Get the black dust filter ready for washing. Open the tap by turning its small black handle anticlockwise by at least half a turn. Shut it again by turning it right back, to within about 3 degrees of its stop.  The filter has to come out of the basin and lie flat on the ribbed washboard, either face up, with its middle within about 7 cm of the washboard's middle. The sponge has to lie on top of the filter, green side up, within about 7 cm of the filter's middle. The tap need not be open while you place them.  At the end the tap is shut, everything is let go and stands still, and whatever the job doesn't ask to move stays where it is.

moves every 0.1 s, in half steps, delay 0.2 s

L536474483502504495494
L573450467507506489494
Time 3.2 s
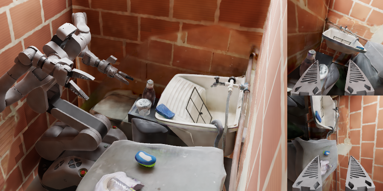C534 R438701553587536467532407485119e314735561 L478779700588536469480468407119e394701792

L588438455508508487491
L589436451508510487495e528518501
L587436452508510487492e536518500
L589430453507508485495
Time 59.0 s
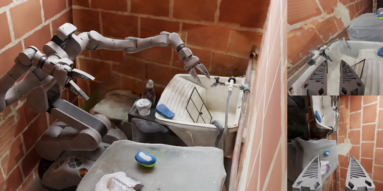C534 R438701553587536467532407485119e314735561 L591745645551547428416545470054e475722749

L485518505519502495495
L482518504521504494500
L487512505517502494500
L487512505517502494500
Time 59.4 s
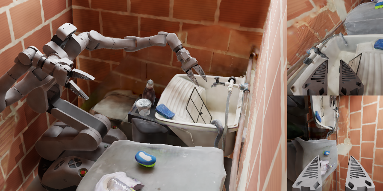C534 R438701553587536467532407485119e314735561 L588750646551554433417551478049e475720750

L485516505519502493500
L484516504521504493500
L486512503517502494500
L488512502517502494500
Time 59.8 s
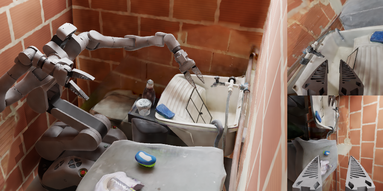C534 R438701553587536467532407485119e314735561 L584755647552561439418556487049e475718751

L487516505519502493500
L484514504519502493500
L486510503517502494500
L486512503517504494500
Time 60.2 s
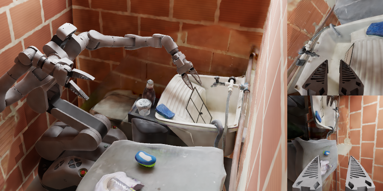C534 R438701553587536467532407485119e314735561 L581759647553566447420560496049e476717750

L487514505519504493500
L487514505519502493500
L488508502517502494500
L487506500515502495500
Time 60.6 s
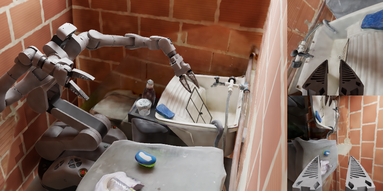C534 R438701553587536467532407485119e314735561 L578764648554571454422563506049e477715749

L489506500513502495500
L491506499511502496500
L491504499511502496500
L491504499509502495500
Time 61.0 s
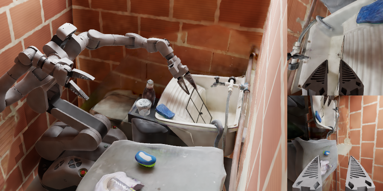C534 R438701553587536467532407485119e314735561 L575767649555574461424564513049e478714747

L492502496509502495500
L496502499508500497500e505480496
L497498499506500498495e505478496
L502490499504500494495
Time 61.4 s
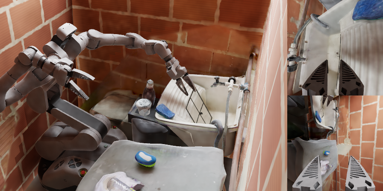C534 R438701553587536467532407485119e314735561 L573771649555576466425563518049e478712746

L500496500505502496500
L498500501505502496500
L498500501507502495500
L496502499508500497500e504482494
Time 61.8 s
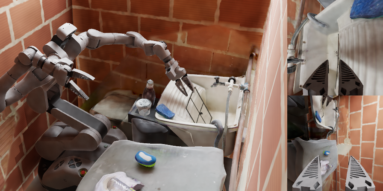C534 R438701553587536467532407485119e314735561 L572770649557576468426564521044e479710745

L495500498506500498500e504478494
L499490496503502497500
L499494498505502496500
L497500499505500496500
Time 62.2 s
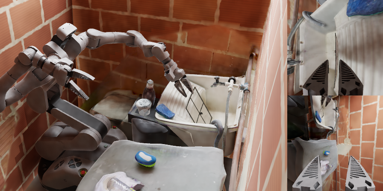C534 R438701553587536467532407485119e314735561 L571772649557577471427564524044e480708744

L497500497505500496500
L495500498506502498500
L497496497e503484497
L501492496e501486497
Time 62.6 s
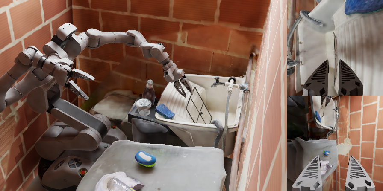C534 R438701553587536467532407485119e314735561 L570774650558577474428563527044e480707743

L506488498
L504492499
L502494499
L502496499
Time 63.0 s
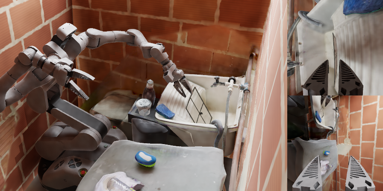C534 R438701553587536467532407485119e314735561 L570773650558577474428563528044e480706743

L502496499
hold
hold
hold
hold
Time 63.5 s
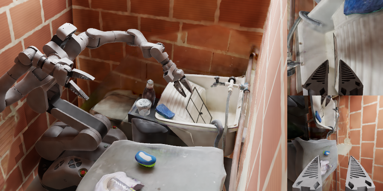C534 R438701553587536467532407485119e314735561 L570773649558577474428564528044e481706743

hold
L506508498500500500486
L509514495500500500486
L508520493500500500494
L508520493
L507520495
L505518496
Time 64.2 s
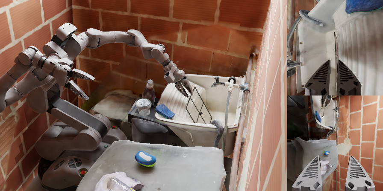C534 R438701553587536467532407485119e314735561 L573774649559576474429565527029e481707742

L504518494
L504516494
L502516495
L502516495
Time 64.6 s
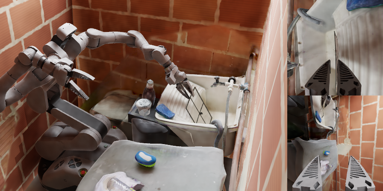C534 R438701553587536467532407485119e314735561 L574776648559576474429565527029e481707741

L502516495e504494492
L503514497e504494492
L508502497
L505506496
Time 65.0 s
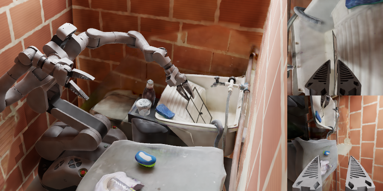C534 R438701553587536467532407485119e314735561 L575779647559577474428564527029e482708740

L504508494
L504512494
L502512495
L502512495
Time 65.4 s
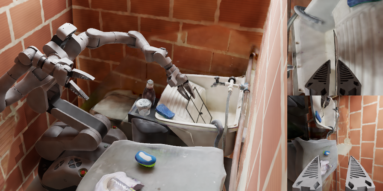C534 R438701553587536467532407485119e314735561 L576780647559576474429565527029e482708739

L501512497
L499510498501500502471
L497508499501500502471
L497506499501500502489
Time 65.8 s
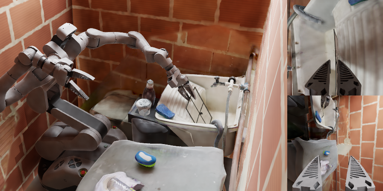C534 R438701553587536467532407485119e314735561 L577781647559576474429565527011e482708738

L497506499
L497506499
hold
hold
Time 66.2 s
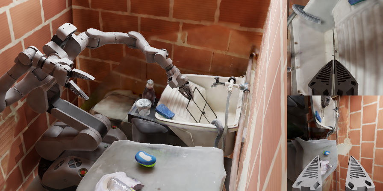C534 R438701553587536467532407485119e314735561 L577781646559577474428564527004e482708739

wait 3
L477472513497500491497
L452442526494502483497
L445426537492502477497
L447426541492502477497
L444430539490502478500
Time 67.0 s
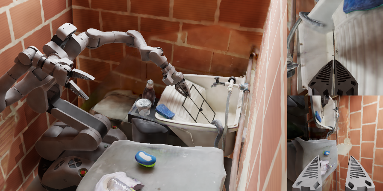C534 R438701553587536467532407485119e314735561 L569772649565570470435571526000e478708747

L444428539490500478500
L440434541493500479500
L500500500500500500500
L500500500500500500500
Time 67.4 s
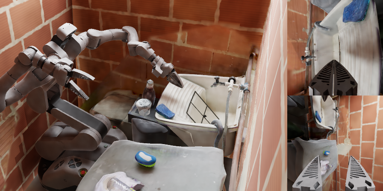C534 R438701553587536467532407485119e314735561 L557758656574558465447582522000e471706758

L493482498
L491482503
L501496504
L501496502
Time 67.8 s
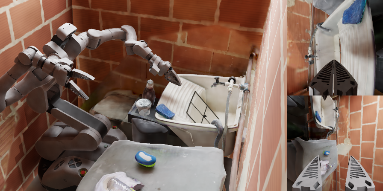C534 R438701553587536467532407485119e314735561 L557758655574558465446581522000e469706760

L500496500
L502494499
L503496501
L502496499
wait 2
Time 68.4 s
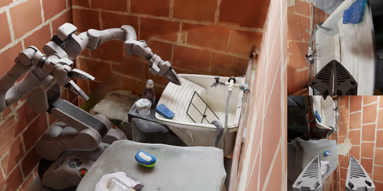C534 R438701553587536467532407485119e314735561 L557758656574558465446582522000e469706760

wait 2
L505510496501500504514
L512520491502498506510
L516524490505498507508
L517522489505498507500
L517520489502498506500
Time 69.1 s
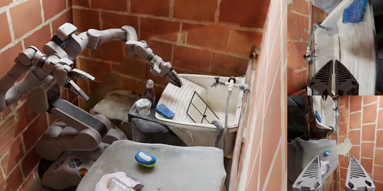C534 R438701553587536467532407485119e314735561 L559761655572561467444579522010e471707758

L513518489502500506500
L511522490502500506510
L513524489503498508510
L513526489503498508507
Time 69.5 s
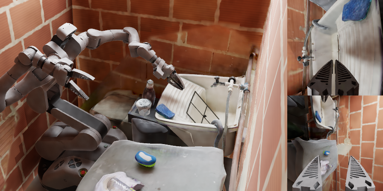C534 R438701553587536467532407485119e314735561 L562765653571563469441577523013e474707754

L514520486504500505500e513514476
L513522489504500505500e512514479
L509526490503500508500
L506520494502500506500
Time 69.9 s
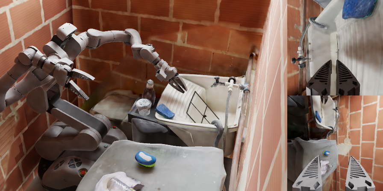C534 R438701553587536467532407485119e314735561 L565769651569567471438574524019e477709750

L504516494502500506511
L506516494502500506511
L506516494502498506506
L504514494
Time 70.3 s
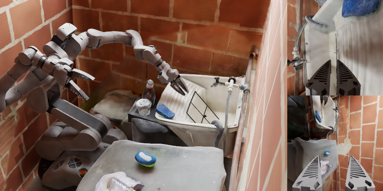C534 R438701553587536467532407485119e314735561 L567772650567569472435572524028e478709747

L504510494
L505512496501500504500
L505512496
L503510497
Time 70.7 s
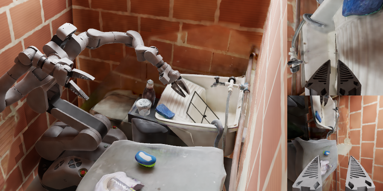C534 R438701553587536467532407485119e314735561 L568774649565571473434571524029e479710745

L501512497501500504500
L503512497
L502512495501500504500
L502512495
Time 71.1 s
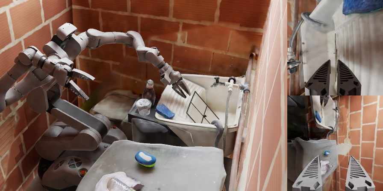C534 R438701553587536467532407485119e314735561 L569775648565572474433570525029e480710744

L501512496501500504500
L501512497
L503510497501500504500
L503510497
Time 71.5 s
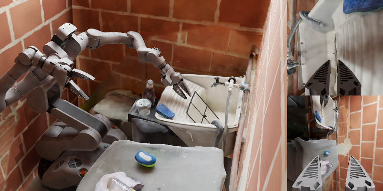C534 R438701553587536467532407485119e314735561 L570777648564573474432569525029e481710742

L501508496
L497506499
L497506499
L498504501
